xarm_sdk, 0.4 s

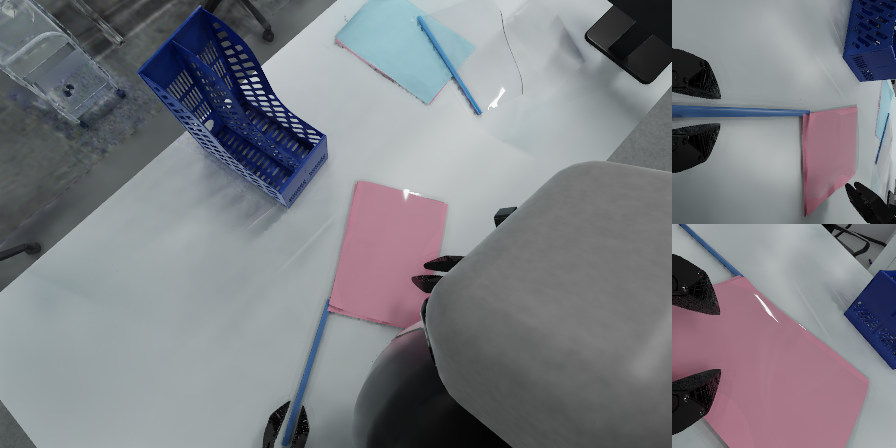R 151 -85 60, 40 63 -66, 23 -77 -59, 56. L 11 271 37, 61 -56 -56, -67 -74 1, 24. Camera 158 112 860, 20 -9 -98, -41 -91 0
right.set_servo_cartesian([151.5, -84.8, 59.8, -138.1, -27.1, -5.3])
right.set_gripper_position(512)
left.set_servo_cartesian([10.9, 270.7, 36.8, 178.9, -56.0, -40.9])
left.set_gripper_position(220)

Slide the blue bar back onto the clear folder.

right.set_servo_cartesian([176.5, -81.3, 59.0, -141.2, -33.0, 2.9])
right.set_gripper_position(580)
left.set_servo_cartesian([-29.7, 309.9, 33.1, 179.5, -55.3, -41.1])
left.set_gripper_position(217)
